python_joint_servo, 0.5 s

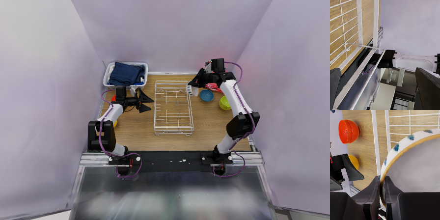R joints 10 99 100 -45 -31 40, 411 -125 282, 52 61 -60, -6 -67 -74, 5. L joints -1 85 51 -7 65 -51, 306 132 200, 29 -92 -28, 8 -27 96, 85. Camera -165 49 952, 49 -1 -87, -1 -100 1
right.servo_j([0.167, 1.721, 1.741, -0.792, -0.541, 0.696])
right.gripper.move(0.005)
left.servo_j([-0.024, 1.486, 0.895, -0.123, 1.143, -0.898])
left.gripper.move(0.085)

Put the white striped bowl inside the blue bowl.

right.servo_j([0.165, 2.053, 2.235, -1.283, -0.168, 0.398])
right.gripper.move(0.000)
left.servo_j([0.044, 1.649, 0.918, -0.259, 1.321, -0.604])
